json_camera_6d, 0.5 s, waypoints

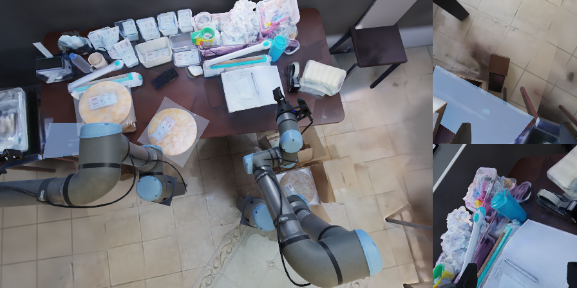R 301 -224 993, 12 -72 68, 61 60 53, 88. L -848 89 920, 1 20 98, -81 58 -11, 88. Camera 1258, 0 -20 -98
{"right": {"position": [0.301, -0.224, 0.993], "rotation": [0.785, -0.353, -0.509, 0.608, 0.595, 0.525], "gripper": 0.088}, "left": {"position": [-0.848, 0.089, 0.920], "rotation": [0.593, 0.788, -0.163, -0.805, 0.582, -0.114], "gripper": 0.088}}

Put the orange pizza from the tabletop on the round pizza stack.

{"right": {"position": [0.145, -0.205, 1.099], "rotation": [0.930, -0.332, -0.160, 0.306, 0.451, 0.838], "gripper": 0.088}, "left": {"position": [-0.848, 0.089, 0.920], "rotation": [0.595, 0.787, -0.163, -0.804, 0.583, -0.114], "gripper": 0.088}}
